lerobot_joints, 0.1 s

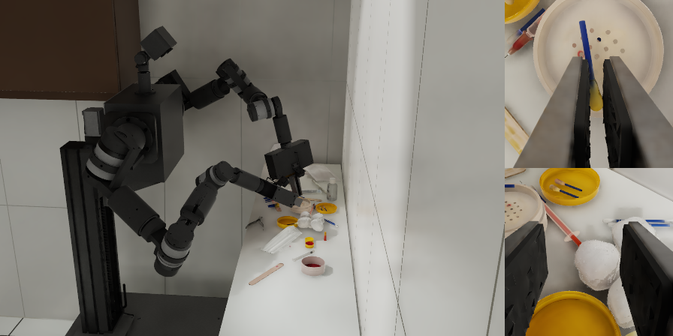R joints 148 -65 17 112 26 -56 -136, 483 -103 84, 63 58 -51, 68 -73 1, 30. L joints -32 114 -165 49 62 82 -22, 489 22 60, 24 -5 -97, -73 -67 -15, 5. Camera 526 -1776 800, -10 93 -34, 99 10 0
{"right_j1.pos": 148.3, "right_j2.pos": -65.0, "right_j3.pos": 17.5, "right_j4.pos": 111.8, "right_j5.pos": 25.8, "right_j6.pos": -55.8, "right_j7.pos": -135.8, "right_grip.pos": 35, "left_j1.pos": -31.6, "left_j2.pos": 114.4, "left_j3.pos": -165.4, "left_j4.pos": 49.0, "left_j5.pos": 62.5, "left_j6.pos": 82.3, "left_j7.pos": -22.1, "left_grip.pos": 5}

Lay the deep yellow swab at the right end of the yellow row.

{"right_j1.pos": 148.8, "right_j2.pos": -65.8, "right_j3.pos": 18.9, "right_j4.pos": 110.2, "right_j5.pos": 29.1, "right_j6.pos": -56.3, "right_j7.pos": -138.5, "right_grip.pos": 18, "left_j1.pos": -31.5, "left_j2.pos": 114.5, "left_j3.pos": -165.4, "left_j4.pos": 48.5, "left_j5.pos": 62.3, "left_j6.pos": 82.5, "left_j7.pos": -13.9, "left_grip.pos": 1}
